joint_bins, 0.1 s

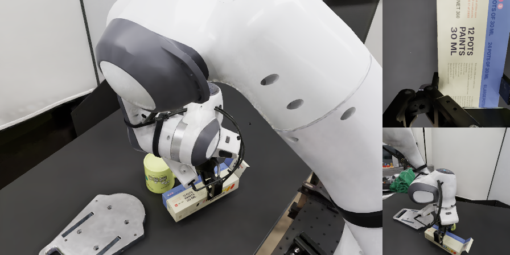R joints 20 47 -29 -132 76 161 34, 412 -178 63, 1 -3 -100, 94 -35 2, 72. Camera 58 344 851, 45 -59 -67, -80 -60 0

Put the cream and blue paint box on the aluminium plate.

139 121 120 126 114 124 134 153
